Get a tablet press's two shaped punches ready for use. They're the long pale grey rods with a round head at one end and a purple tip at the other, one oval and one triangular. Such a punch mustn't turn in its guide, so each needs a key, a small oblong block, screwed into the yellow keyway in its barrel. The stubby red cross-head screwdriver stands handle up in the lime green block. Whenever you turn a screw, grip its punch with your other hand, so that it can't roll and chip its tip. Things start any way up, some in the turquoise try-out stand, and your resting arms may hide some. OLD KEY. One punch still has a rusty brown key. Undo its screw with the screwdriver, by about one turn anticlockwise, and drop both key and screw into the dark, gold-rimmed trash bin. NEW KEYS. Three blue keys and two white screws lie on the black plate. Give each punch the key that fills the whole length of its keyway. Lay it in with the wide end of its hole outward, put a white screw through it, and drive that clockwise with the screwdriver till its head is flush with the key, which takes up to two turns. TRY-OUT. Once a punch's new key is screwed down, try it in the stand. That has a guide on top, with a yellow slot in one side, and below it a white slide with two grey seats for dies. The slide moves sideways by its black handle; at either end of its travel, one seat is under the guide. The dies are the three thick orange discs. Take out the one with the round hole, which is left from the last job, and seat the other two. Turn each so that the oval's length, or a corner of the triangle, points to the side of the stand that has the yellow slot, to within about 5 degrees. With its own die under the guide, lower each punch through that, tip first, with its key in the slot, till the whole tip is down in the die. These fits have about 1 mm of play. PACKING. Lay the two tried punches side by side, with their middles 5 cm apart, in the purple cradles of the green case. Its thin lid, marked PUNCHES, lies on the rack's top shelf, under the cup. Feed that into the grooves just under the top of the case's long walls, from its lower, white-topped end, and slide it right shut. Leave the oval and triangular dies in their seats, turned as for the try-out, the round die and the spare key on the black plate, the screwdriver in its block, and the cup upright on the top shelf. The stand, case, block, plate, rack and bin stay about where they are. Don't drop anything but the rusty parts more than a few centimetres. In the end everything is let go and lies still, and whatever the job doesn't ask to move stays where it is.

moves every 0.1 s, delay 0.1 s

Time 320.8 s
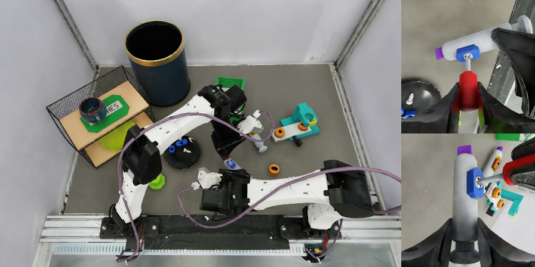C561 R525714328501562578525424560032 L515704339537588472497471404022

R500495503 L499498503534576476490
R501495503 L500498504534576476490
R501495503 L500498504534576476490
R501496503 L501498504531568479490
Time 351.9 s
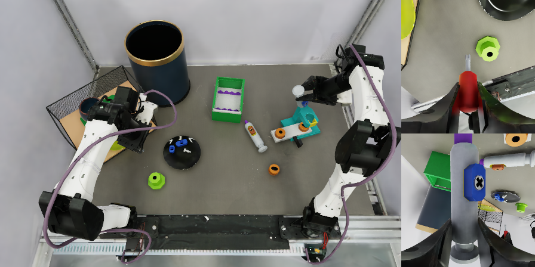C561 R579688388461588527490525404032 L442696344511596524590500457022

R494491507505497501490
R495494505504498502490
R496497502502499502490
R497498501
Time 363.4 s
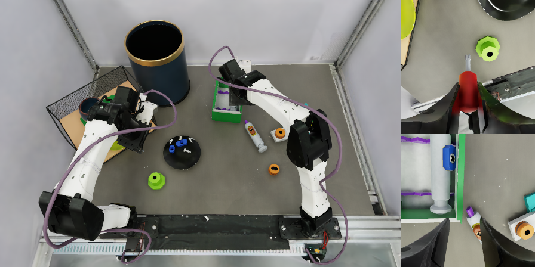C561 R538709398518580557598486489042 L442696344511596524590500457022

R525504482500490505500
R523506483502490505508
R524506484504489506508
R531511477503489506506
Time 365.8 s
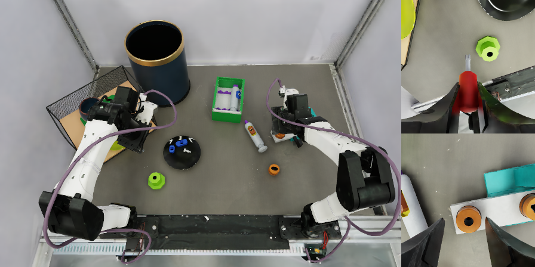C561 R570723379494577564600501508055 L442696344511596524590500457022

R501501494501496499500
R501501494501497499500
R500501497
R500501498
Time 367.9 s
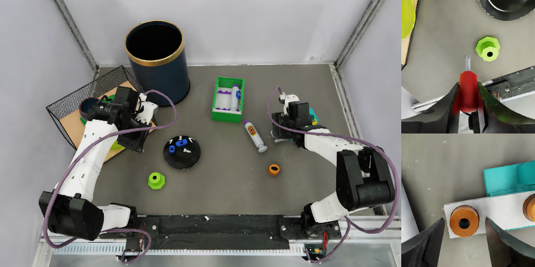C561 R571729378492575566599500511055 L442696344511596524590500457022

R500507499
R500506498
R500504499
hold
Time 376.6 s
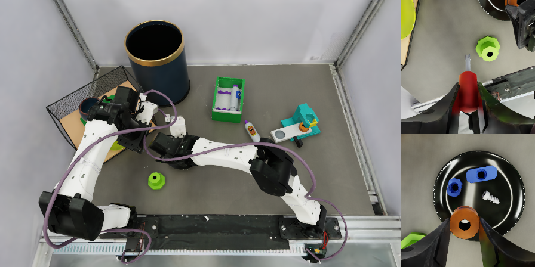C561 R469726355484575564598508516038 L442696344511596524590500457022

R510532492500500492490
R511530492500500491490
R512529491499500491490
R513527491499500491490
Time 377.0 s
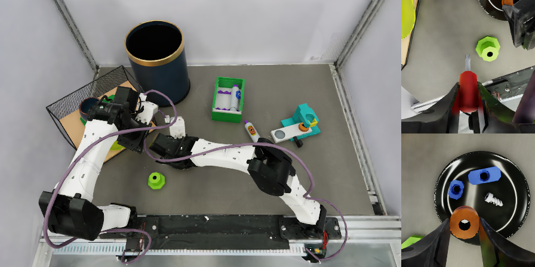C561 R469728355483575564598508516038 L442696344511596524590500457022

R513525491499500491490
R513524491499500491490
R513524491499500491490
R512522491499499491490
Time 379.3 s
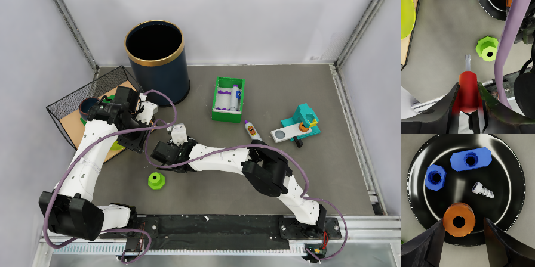C561 R474736352492577563599498516051 L442696344511596524590500457022

R492495503501500503500
R493495503501500503500
R493495503501500503500
R493495503501500503500
R493495503501500503500
R494496502
R496498501
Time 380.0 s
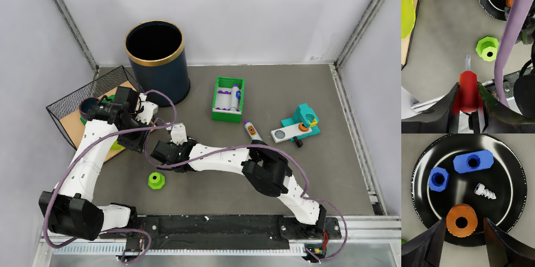C561 R472735353490576564599500516051 L442696344511596524590500457022

hold
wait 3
R502485499
R503469499
R519467497498499499500
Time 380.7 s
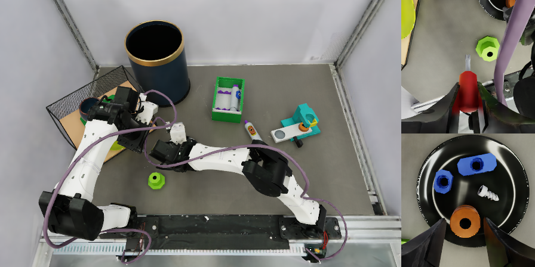C561 R471733353489576564599501516051 L442696344511596524590500457022

R535470495497498499500
R549477493496498498500
R557489493496497497500
R555498496496497497500
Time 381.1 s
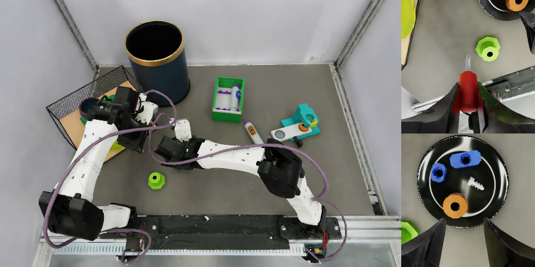C561 R480724350487577562598502518051 L442696344511596524590500457022

R555505496496497497500
R539505496497497498500
R538503496498497499500
R539502496498496500500
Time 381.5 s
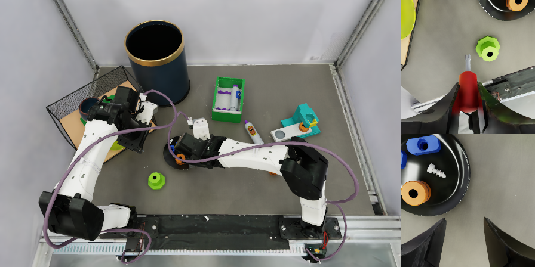C561 R494724350487580559598501519051 L442696344511596524590500457022

R549504494498496499500
R539502495498496500500
R538501497499497501500
R539503496499496501500
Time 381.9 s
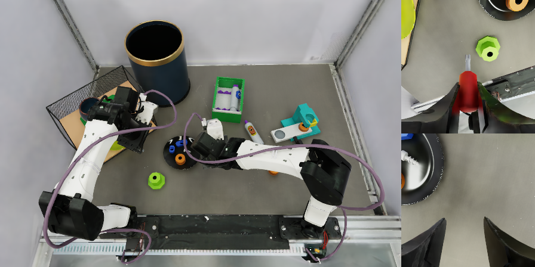C561 R506723348485580558598502522051 L442696344511596524590500457022

R549507493499495499500
R540506494499496499500
R539504496500496500500
R539506495500495500500
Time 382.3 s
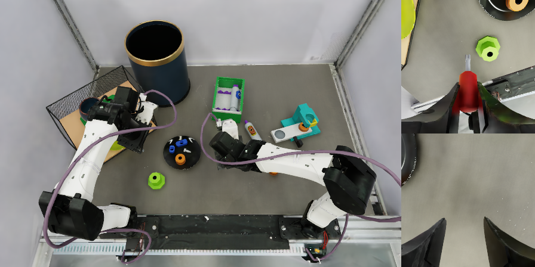C561 R517723347483580558597503524051 L442696344511596524590500457022

R548510492499494499500
R539508492499495498500
R538506494500495499500
R539508493501494499500
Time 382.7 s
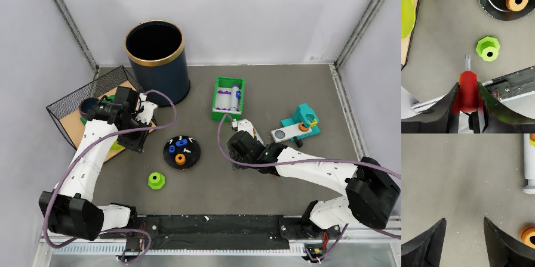C561 R530722345480579558596504528051 L442696344511596524590500457022

R548511489500493498500
R540510492500495498500
R537508492501494498500
R536511490500493498500
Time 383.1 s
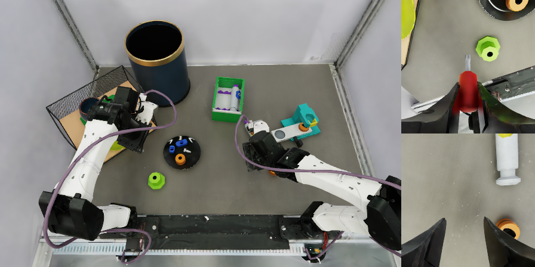C561 R541721345478577560595504529051 L442696344511596524590500457022

R540514488499493497500
R538512490500494498500
R525513490498493497500
R519519487496493496500
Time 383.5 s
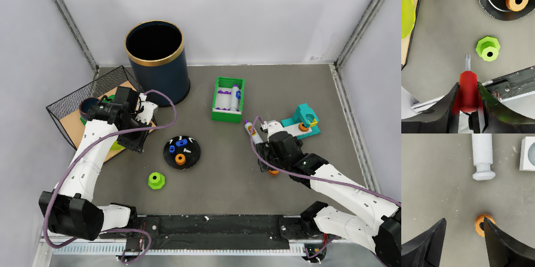C561 R553721345477574563595502532051 L442696344511596524590500457022

R516522487496493496500
R516524487496495497500
R516522489497496498500
R512518491498497498500
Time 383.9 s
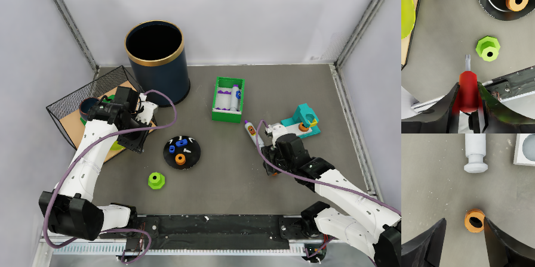C561 R556724343476575562594501535051 L442696344511596524590500457022

R510517493498497499500
R509516493498497499500
R510516494498497499500
R508514494498497499500
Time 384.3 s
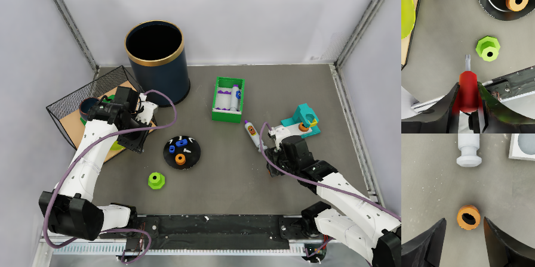C561 R559725342476575561593500536051 L442696344511596524590500457022

R505513494498497500500
R502512495
R501512494
R501512495
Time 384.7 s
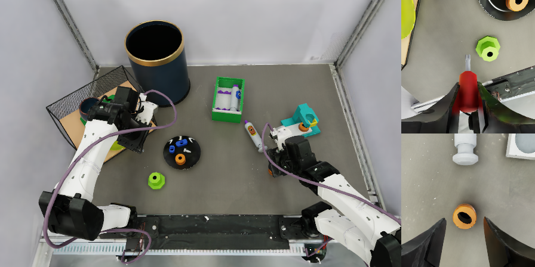C561 R560726342475575561593500538051 L442696344511596524590500457022

R502512494
R502510495
R501506497
R500502500
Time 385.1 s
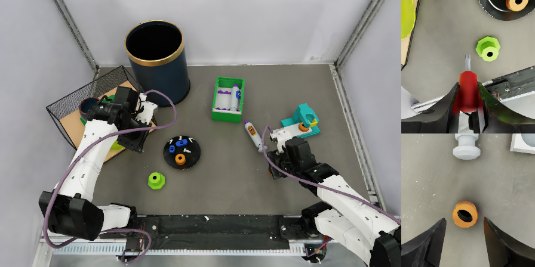C561 R560728341475576560592500539051 L442696344511596524590500457022

hold
hold
R500507500500502500500
R500512500500503500500
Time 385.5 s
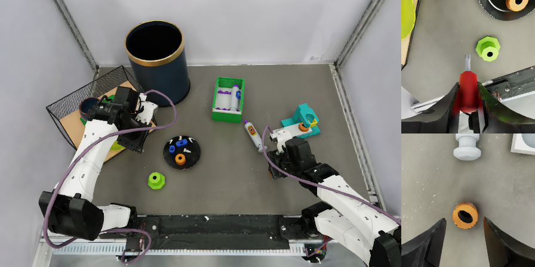C561 R560729341474576560592501539051 L442696344511596524590500457022

R500515500500504500500
R500509502501505500500
R499505504501505500500
R499504504502505500500
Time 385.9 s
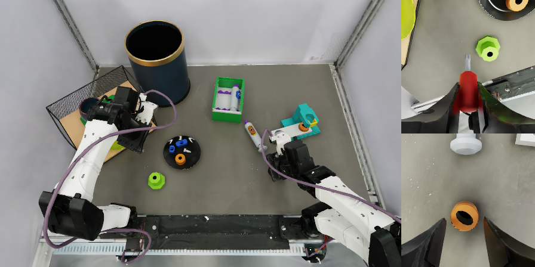C561 R561733340476577559593501537051 L442696344511596524590500457022

R499505503502505501500
R499507502501505501500
R499508502501505501500
R498505503501504500500
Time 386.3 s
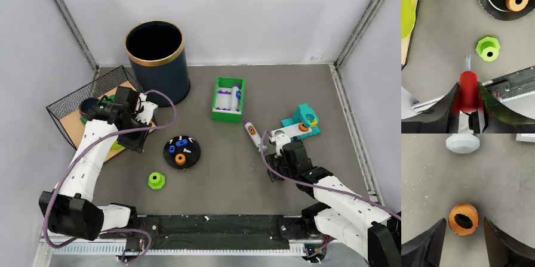C561 R561736341477577560594501535051 L442696344511596524590500457022

R498502502502503500500
R498498502502503500500
R499497502502502501500
R499498501
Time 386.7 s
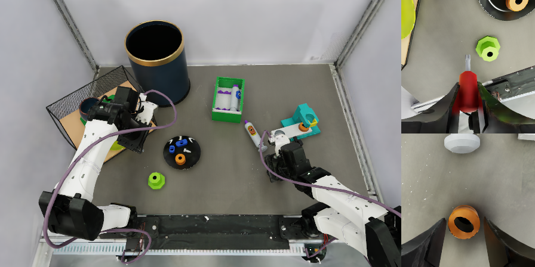C561 R561737341478577560594500534051 L442696344511596524590500457022

R499498501
hold
R500499500500502500460
R500499500500501500460
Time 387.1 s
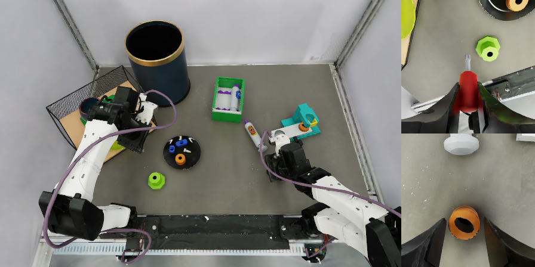C561 R560736341478576561594501533041 L442696344511596524590500457022

R500500500500501500460
R500500500500500500463
R500500500500500500463
R500500500500500500463
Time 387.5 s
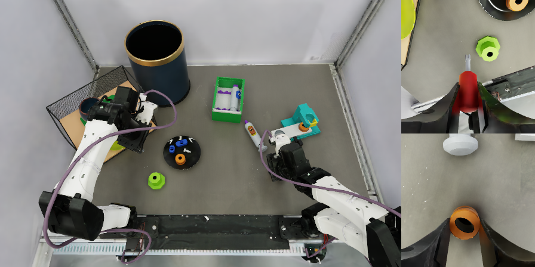C561 R561736341479576562595501532038 L442696344511596524590500457022

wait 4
R501484502499501500490
R501468504499503500490
R504464514498511500490
R507465526497519500490
R511480529495525500490
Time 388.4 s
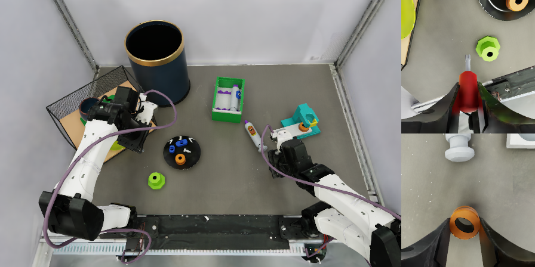C561 R560727345481574564596502526038 L442696344511596524590500457022

R516491529493528499490
R518493530495530499490
R518487534498531500490
R516482539502532501490
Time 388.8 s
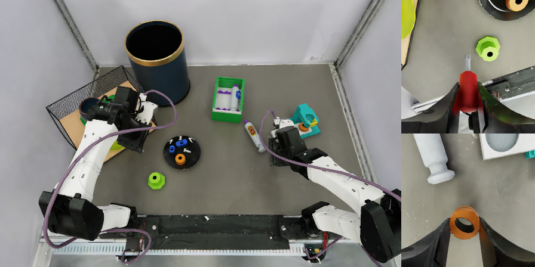C561 R563728352498581559600501503038 L442696344511596524590500457022

R517484539502532500490
R518486537502533499490
R519486536502533499490
R520486536503533498490
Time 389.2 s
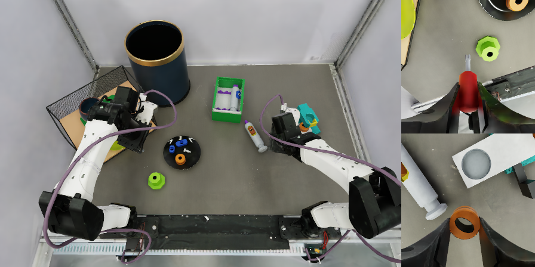C561 R565725363513580558597502475038 L442696344511596524590500457022

R521486535504533498490
R519489525503525497490
R519494522503523497490
R519497518503520497490
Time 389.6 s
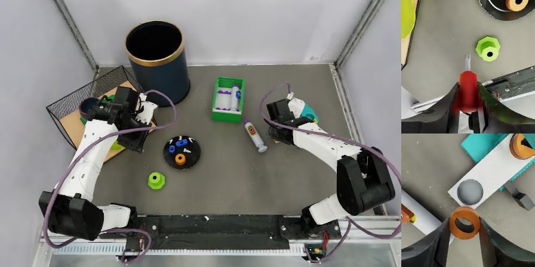C561 R568723371527579555588503453038 L442696344511596524590500457022

R518499520503520497490
R516497517503516497490
R513498512502511497490
R512500507502508497490
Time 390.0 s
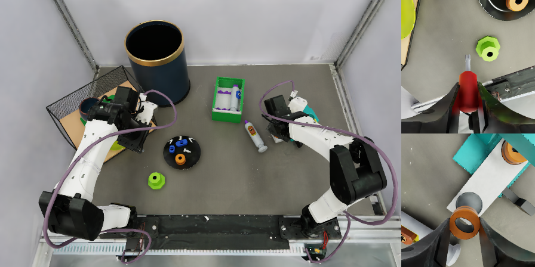C561 R570725375535578553581503442038 L442696344511596524590500457022

R511502506501506497490
R510504506501505497490
R510506506501504497490
R510506505501504497490
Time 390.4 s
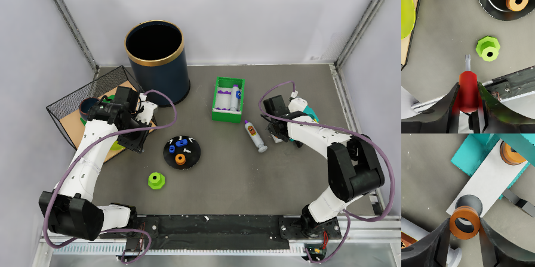C561 R570727376536577552580503440038 L442696344511596524590500457022

R510505504501504497490
R511505502500504497490
R511504500499504497490
R511504499499503497490
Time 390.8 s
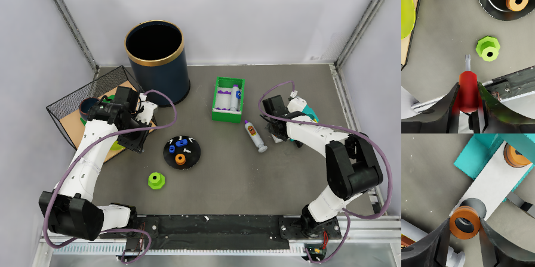C561 R570727377536577553580504440038 L442696344511596524590500457022

R511503499499503497490
R511503499499503497490
R510503499499503497490
R508502499499502498490
R504501499
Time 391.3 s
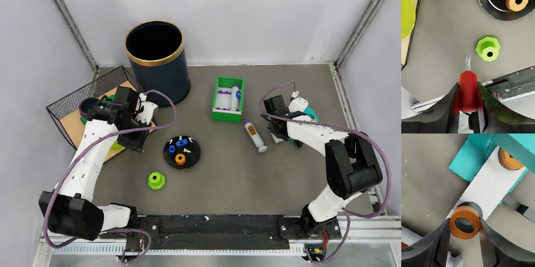C561 R572728377539576552578502438038 L442696344511596524590500457022

R502500499
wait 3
R501502498500503500490
R502504498499507500490
R502504498499507500490
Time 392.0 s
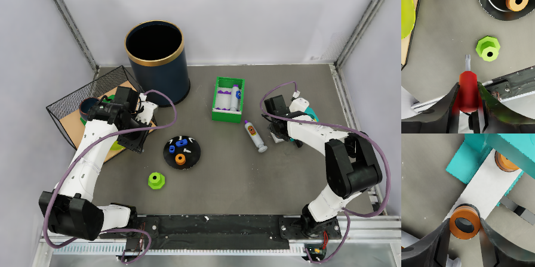C561 R573728377540576551577502436038 L442696344511596524590500457022

R501503498499506500490
R500498500500503500490
R499497501
R499497501
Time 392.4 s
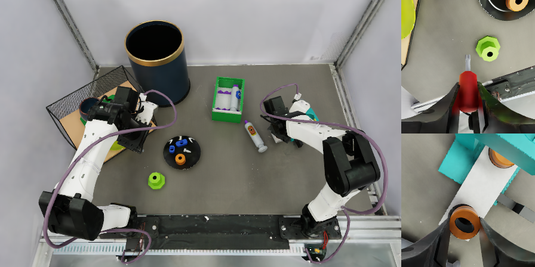C561 R574730376543576548574501433038 L442696344511596524590500457022

R499497501
R499497502
R499497502
R499497503
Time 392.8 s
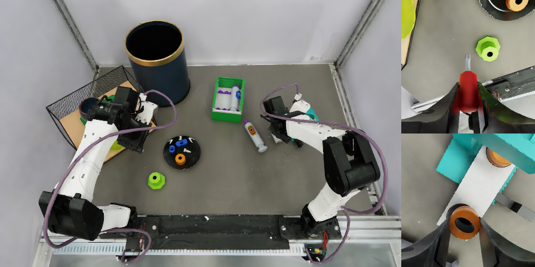C561 R574730376544577547573500432038 L442696344511596524590500457022

R498497503
R499497503
R499497503
R499498502
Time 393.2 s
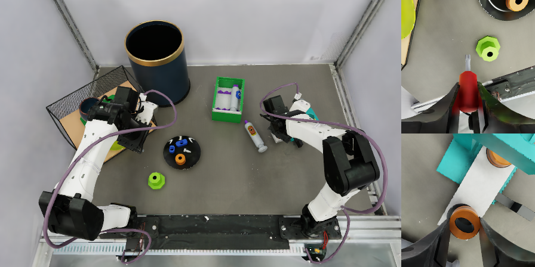C561 R574729376544577547573500432038 L442696344511596524590500457022

R499499502
R499499502
R499499502
R499499502
R499499502
R499499502
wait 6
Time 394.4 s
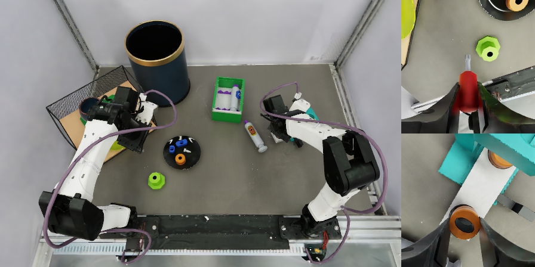C561 R574729376543576548573501432038 L442696344511596524590500457022

R499500500500495500490
R497500501500491500490
R497501500500491500490
R498502497499492500490
R499503494498494500490
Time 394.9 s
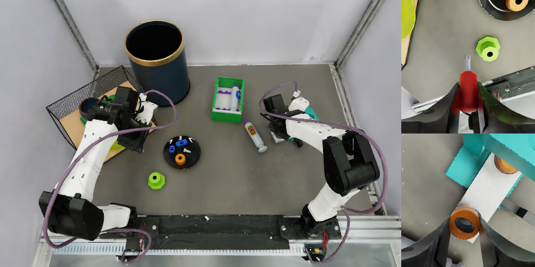C561 R573728379542575552576502435038 L442696344511596524590500457022

R500504491498496501490
R500504491497497501490
R500505490497497501490
R500504491497497501490
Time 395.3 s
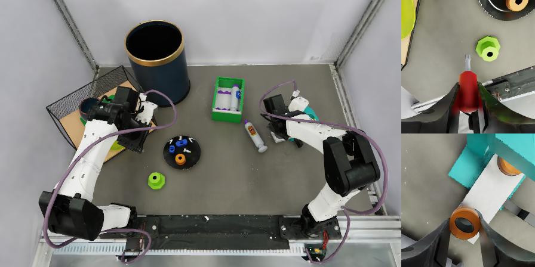C561 R573728378540575552577502437038 L442696344511596524590500457022

R500503493
R500501497
hold
hold
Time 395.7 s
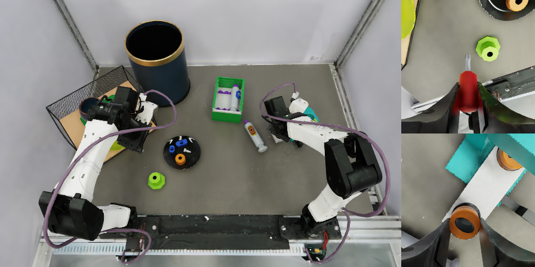C561 R572729377539576552579502439038 L442696344511596524590500457022

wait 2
R501503500
R501506500
R501508500
R501511500
R501510501
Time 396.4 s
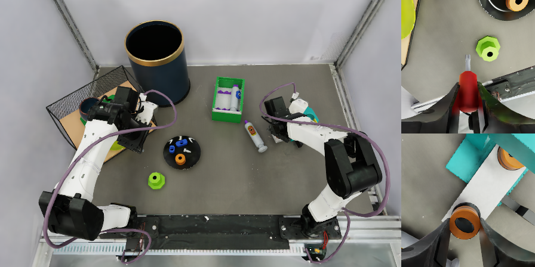C561 R572730376538576552579502439038 L442696344511596524590500457022

R501508501
R501508501
R501508500
R502508500
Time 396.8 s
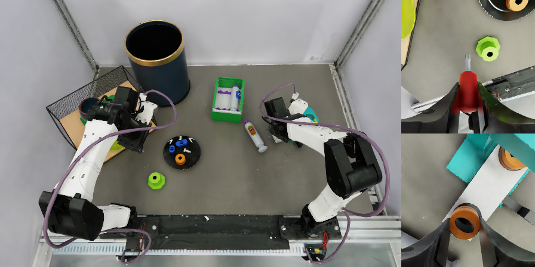C561 R572730377538576553579503439038 L442696344511596524590500457022

R502508499
R502508499
R501507498
R501507498
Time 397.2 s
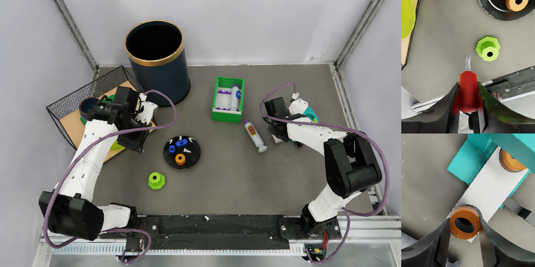C561 R572730377538576553579503439038 L442696344511596524590500457022

R501507498
R501507498
R501507498
R501507498
R501504497
R501500498
R502498497498502499490
R503495497498504499490
R503495497498504499490
R503495497498504499490
R502495498499503499490
R502494499
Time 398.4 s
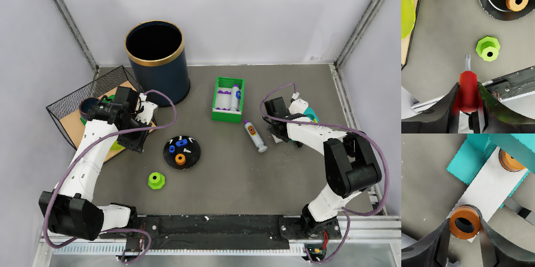C561 R573730377539576553578503438038 L442696344511596524590500457022

R502494499
R502494498
R502495499
R502494500
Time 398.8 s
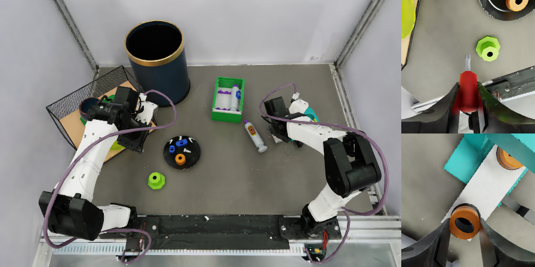C561 R573730376540577550577501437038 L442696344511596524590501457022

R501494502
R501495502
R500496504
R499496505
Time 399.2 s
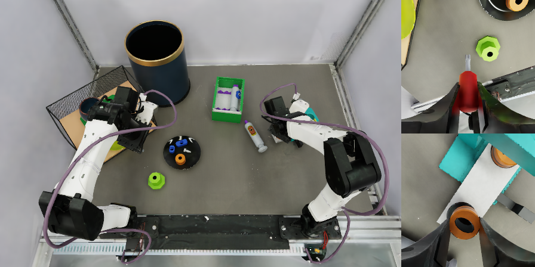C561 R574730375541577549577499436038 L442696344511596524590501457022

R499496505
R498496505
R498497505502498501490
R497498505502496501490
R498498504502497501490
R497499503502497501490
R498500500501497501490
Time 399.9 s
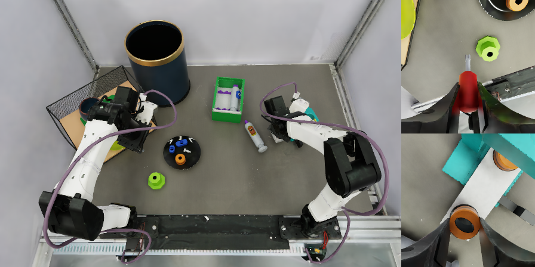C561 R573729377541576551577501436038 L442696344511596524590501457022

R498500499
R499501498
R499501497
R499502496
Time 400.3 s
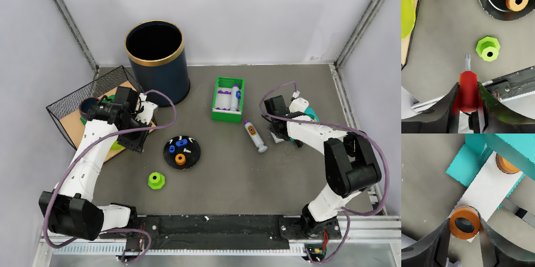C561 R573728378540575553578502438038 L442696344511596524590501457022

R499504495
R500505495
R500504497
hold
